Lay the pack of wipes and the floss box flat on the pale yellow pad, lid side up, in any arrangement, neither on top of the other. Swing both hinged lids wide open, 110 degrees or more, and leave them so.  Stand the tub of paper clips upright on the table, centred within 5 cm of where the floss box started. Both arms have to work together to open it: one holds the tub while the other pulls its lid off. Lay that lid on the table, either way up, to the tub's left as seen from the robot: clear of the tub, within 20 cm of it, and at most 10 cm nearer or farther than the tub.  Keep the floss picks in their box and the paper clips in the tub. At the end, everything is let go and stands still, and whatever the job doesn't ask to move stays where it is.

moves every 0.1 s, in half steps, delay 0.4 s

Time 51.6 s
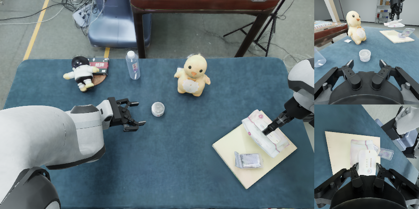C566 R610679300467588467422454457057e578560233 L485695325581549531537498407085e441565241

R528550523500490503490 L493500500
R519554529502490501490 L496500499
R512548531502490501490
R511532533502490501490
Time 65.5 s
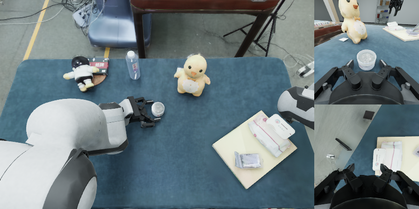C566 R644683318522597502420520443085e575559234 L501709333582548532537500407085e449578252

R420464477 L503500500500500500460
R424464472 L503500500500500500460
R411460463 L501500498500500500460
R406460452499498502500 L501500498500500500460
R402460444 L501500498500500500460
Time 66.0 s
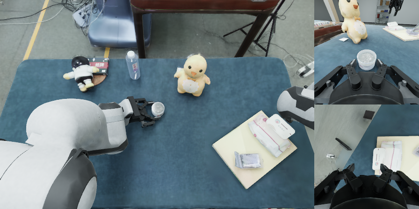C566 R642682319522597503420520443085e575559233 L501709333582548532537500407061e449578252

R393466440496488505500
R389472439497480508500
R393476440497474510500
R393482440497468515500 L499482494
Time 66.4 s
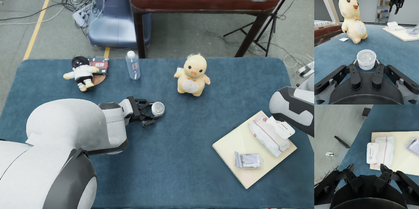C566 R631679319521598505421519442085e571555229 L501709333582548532537500407054e449578251

R390488440497466518500 L498466489
R395490444497468518500 L498454486
R390492444498468516500 L490456463500504500490
R387492445499466519500 L484466441498506499490
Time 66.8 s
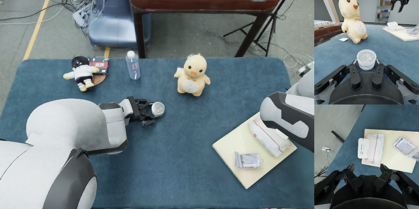C566 R618676315517598506425516435085e567551222 L501709333582548532537500407054e449578251

R391492446500468517500 L480478429497508500490
R390492444499466519500 L474486417497508500490
R388492443499466519500 L472488413498510499490
R392492444497468518500 L472488416500510497490
